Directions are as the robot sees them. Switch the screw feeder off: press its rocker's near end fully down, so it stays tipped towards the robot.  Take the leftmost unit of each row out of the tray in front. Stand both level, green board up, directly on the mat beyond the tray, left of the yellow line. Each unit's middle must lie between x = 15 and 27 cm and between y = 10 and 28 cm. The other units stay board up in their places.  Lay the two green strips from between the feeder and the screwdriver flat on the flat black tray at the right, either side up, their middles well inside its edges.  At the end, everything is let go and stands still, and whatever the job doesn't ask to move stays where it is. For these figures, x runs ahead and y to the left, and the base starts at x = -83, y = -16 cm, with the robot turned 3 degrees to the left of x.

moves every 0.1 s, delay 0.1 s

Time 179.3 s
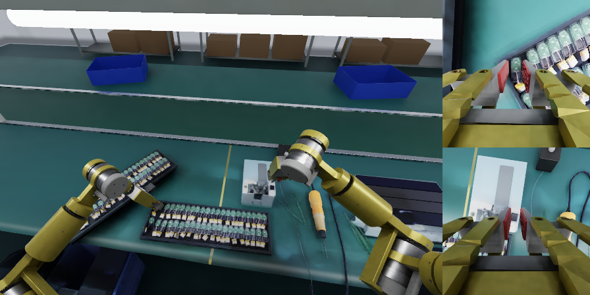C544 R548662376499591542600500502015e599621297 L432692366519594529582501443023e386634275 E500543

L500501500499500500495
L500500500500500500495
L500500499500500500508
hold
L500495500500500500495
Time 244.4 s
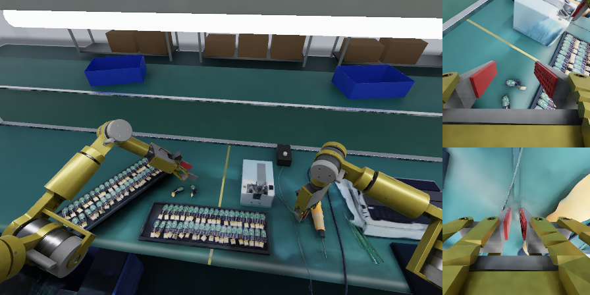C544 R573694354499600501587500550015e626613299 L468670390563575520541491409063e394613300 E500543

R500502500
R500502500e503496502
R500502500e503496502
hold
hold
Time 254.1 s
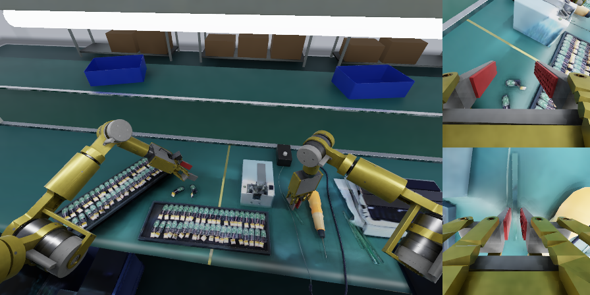C544 R570694366500600501595500530015e615609305 L468670390563575520541491409063e394613300 E500543

R500502500e503496502
R502501501
R500502501
R500502501
R500502500
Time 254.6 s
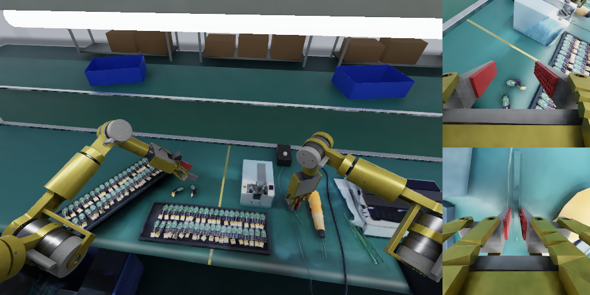C544 R570695366499600500595500531015e616609305 L468670390563575520541491409063e394613300 E500543

hold
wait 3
R501501501
R501502500
R500502500
R500502500
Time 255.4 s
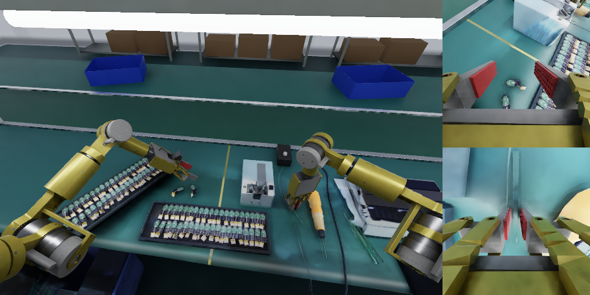C544 R570695366499600501595500531015e616609305 L468670390563575520541491409063e394613300 E500543

R500502500
R500503500
R501502500
R500501500
hold
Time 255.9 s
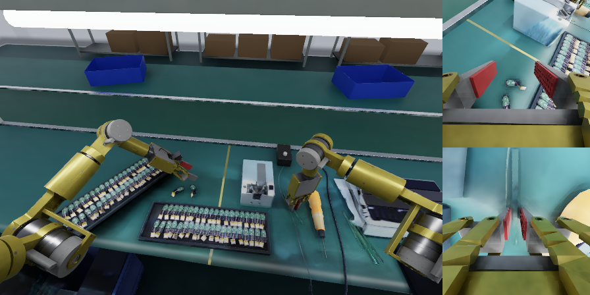C544 R570696366500600501595500530015e616609305 L468670390563575520541491409063e394613300 E500543

hold
hold
hold
R500501500
R500502500
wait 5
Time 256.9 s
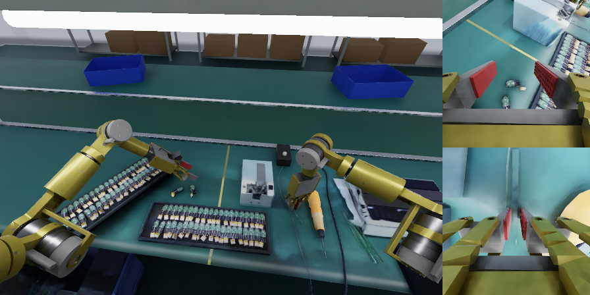C544 R570696366499600501595500531015e616609305 L468670390563575520541491409063e394613300 E500543

hold
R500500500500500500493
R501500500500500500493
R501501500500500500495
hold
R503503499
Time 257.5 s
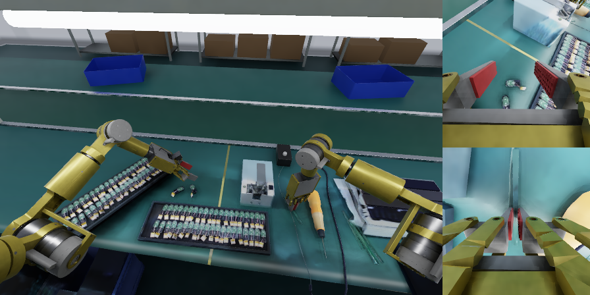C544 R569696366499600501595501531007e615609305 L468670390563575520541491409063e394613300 E500543

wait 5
R500499500
hold
R500499500
R500498500
hold
hold
R501496500
R502494500
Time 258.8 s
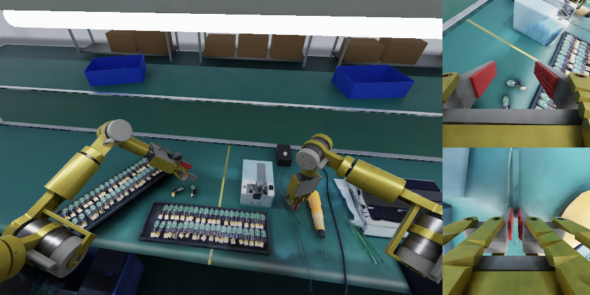C544 R570696366499600501595500531007e616609305 L468670390563575520541491409063e394613300 E500543

R502490501
R501487501
R501485501
R501485501
R501485501
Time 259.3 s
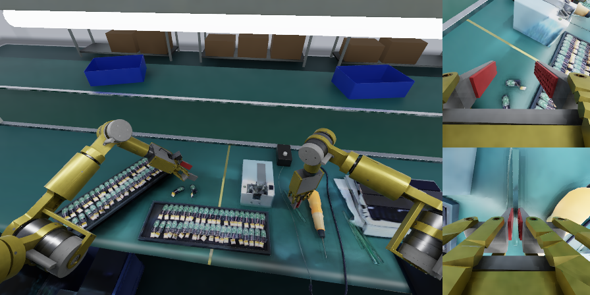C544 R571691366500600501595500532007e617608306 L468670390563575520541491409063e394613300 E500543

R500486501
R500487501
R500493500
R500498500
hold
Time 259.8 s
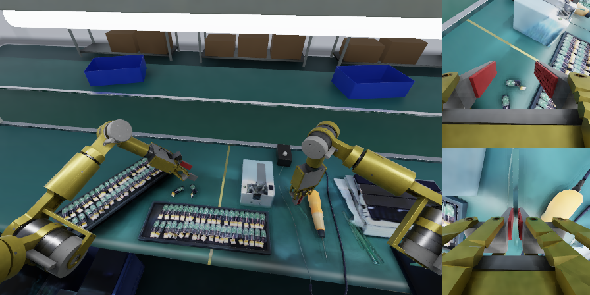C544 R571685366500600501595500532007e618606307 L468670390563575520541491409063e394613300 E500543

hold
R500498501e499500500
R502495505501502501500e499501499
R504491510502505502500e500503497
R507488513504507503500e501505496
R510485517505509504500e501508494
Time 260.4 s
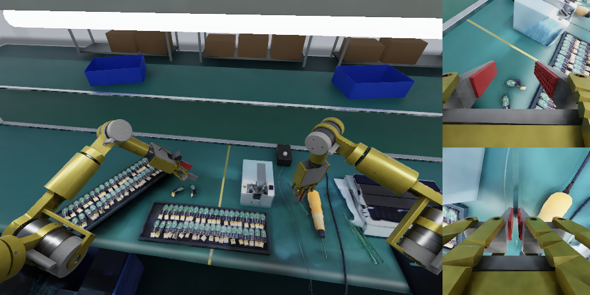C544 R572682369498600503596501527007e618607306 L468670390563575520541491409063e394613300 E500543

R516482519505512504500e500509493
R522480519505514504500e499510492
R530480519506516505500e499512490
R538481517506519505500e500514488
R547483511505522505500e499514487
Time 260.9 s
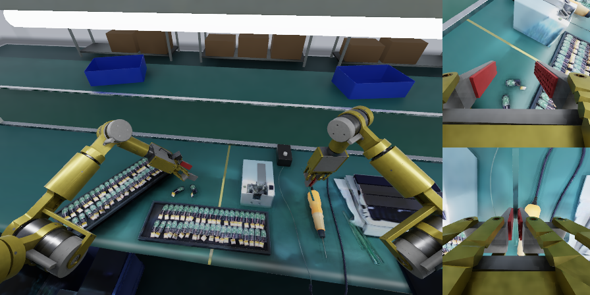C544 R585672380493599515600507502007e618612301 L468670390563575520541491409063e394613300 E500543

R555486505504524505500e498515486
R562491497503526504500e497516485
R567496487502528504500e496516484
R570501476501530504500e495516483
R571506465499531504500e494516482
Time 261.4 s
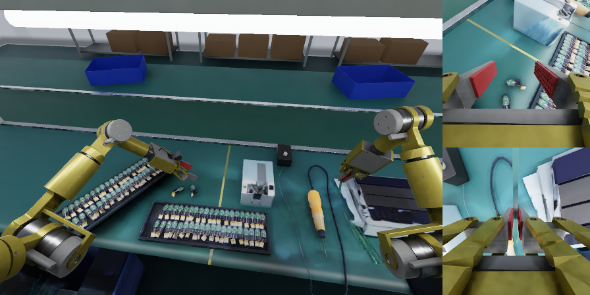C544 R618666379495597524588516456007e617620293 L468670390563575520541491409063e394613300 E500543

R569511454497531504500e494514483
R565514444496531504500e493514482
R558517435496531503500e492514482
R549519429495530503500e491513482
R539520426493528504500e492511484
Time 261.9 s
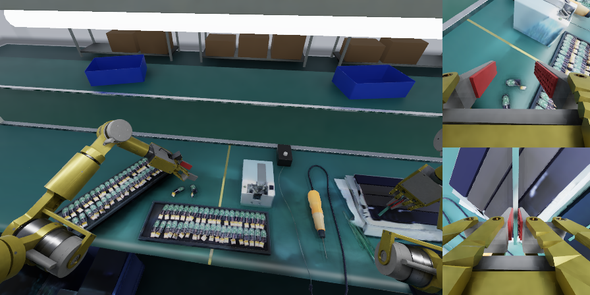C544 R653673351502598519548516414007e614628284 L468670390563575520541491409063e394613300 E500543

R530518427493527504500e492509486
R522516429493525503500e492508487
R514514435493521503500e492507488
R508512444494518503500e493506490
R504509454496515502500e494505492
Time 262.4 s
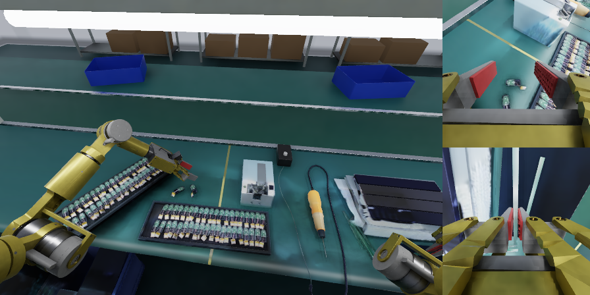C544 R667682314501600505504505400007e610632277 L468670390563575520541491409063e394613300 E500543

R502506466497511501500e495504494
R500503481498506501500e498502497
R500501493e500500499
hold
hold
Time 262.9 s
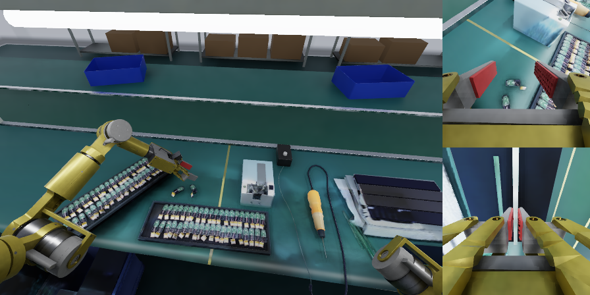C544 R668685302500600501491501400007e608634275 L468670390563575520541491409063e394613300 E500543

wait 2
R500506500
R500512500
R499514500
R499510500
R500507499
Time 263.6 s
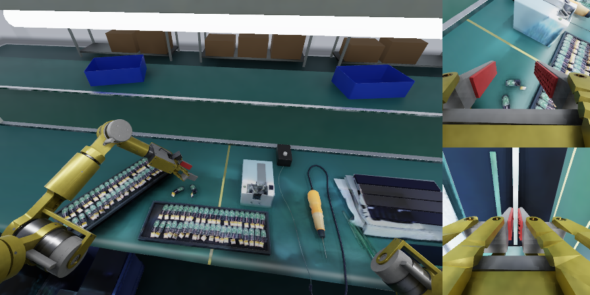C544 R668689302500600501491501400007e607635274 L468670390563575520541491409063e394613300 E500543

R500506500
R500503500500500500509
R500501500500500500509
R500500500500500500507
hold
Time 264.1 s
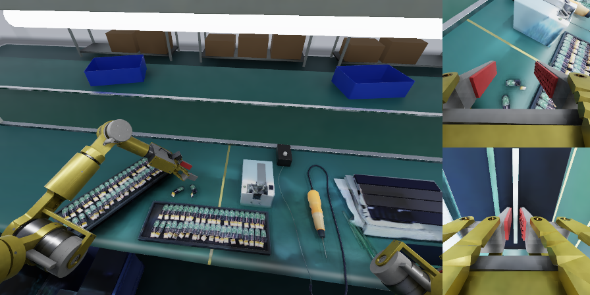C544 R668691302500600501491501400014e607635273 L468670390563575520541491409063e394613300 E500543

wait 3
R500494500
R500488500
R501486500
R501485500
R500485501
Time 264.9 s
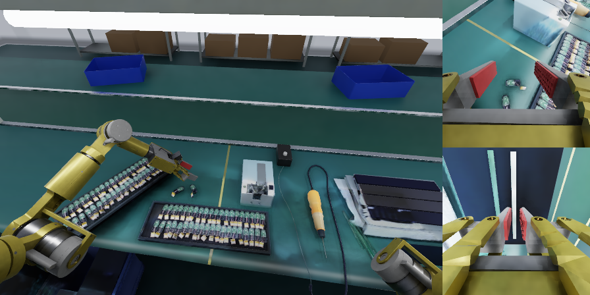C544 R667687301499600501490500401015e608634274 L468670390563575520541491409063e394613300 E500543

R500486501e501494510
R501486500e501494511
R501485501
R501485501500500500535
R500486501500500500535
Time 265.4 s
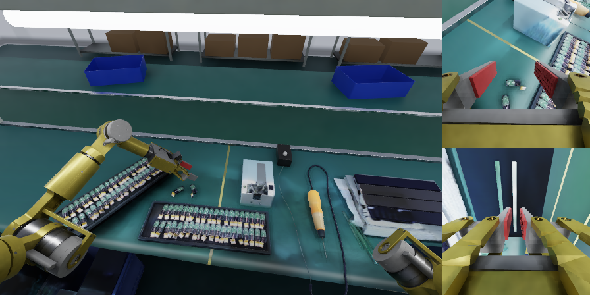C544 R667680301499600501490500401015e609632278 L468670390563575520541491409063e394613300 E500543

R500486501500500499525
R501485500500500499507
R501485500
R501486500
R501486501e501491512
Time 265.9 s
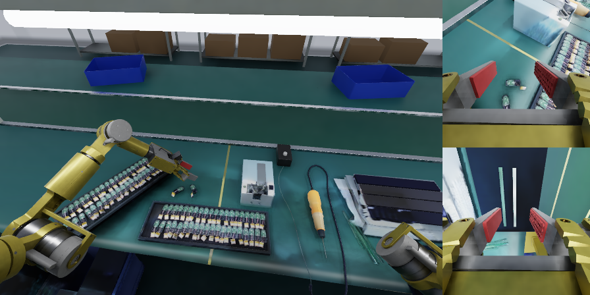C544 R668672301500600500490500401048e612629282 L468670390563575520541491409063e394613300 E500543

R501485501e501490514
R499491501
R500498500
hold
hold
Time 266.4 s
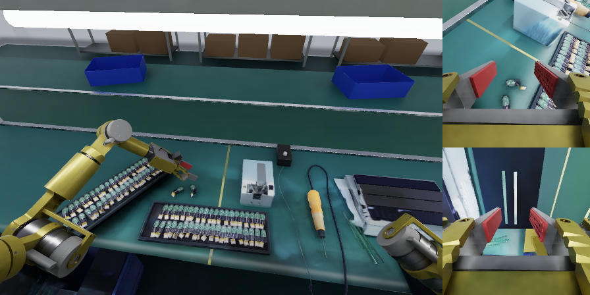C544 R668667302500600500490501400048e612627285 L468670390563575520541491409063e394613300 E500543

hold
hold
hold
hold
hold
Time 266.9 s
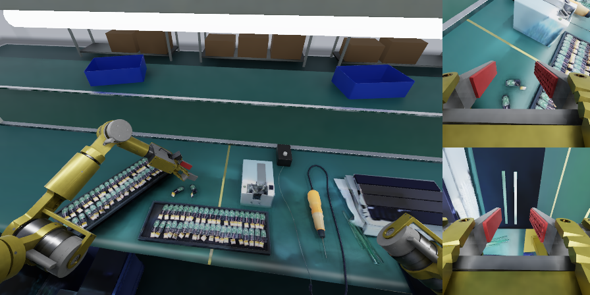C544 R668667302500600500490501400048e612627285 L468670390563575520541491409063e394613300 E500543

hold
hold
hold
hold
hold
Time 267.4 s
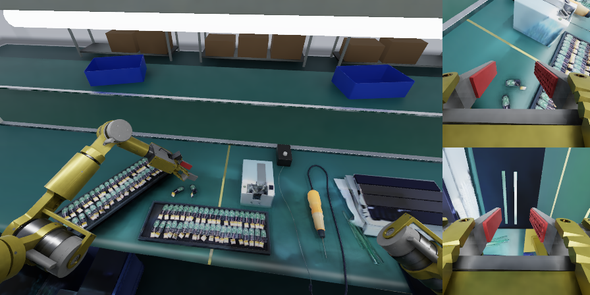C544 R668667302500600500490501400048e612627285 L468670390563575520541491409063e394613300 E500543

done
